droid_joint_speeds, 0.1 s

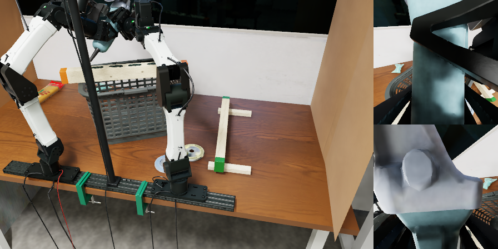R joints 32 94 107 -14 -30 57, 369 79 510, 47 88 -2, 47 -27 -84, 62. L joints -30 82 117 -65 -4 -8, 323 84 472, 80 -35 -49, -35 -93 8, 56. Camera -777 -413 853, 81 14 -56, 18 -98 1

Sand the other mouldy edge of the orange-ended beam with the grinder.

[0.07, -0.02, -0.03, -0.03, -0.03, -0.06, 0.79, 0.02, 0.04, -0.03, 0.00, -0.01, 0.01, 0.80]
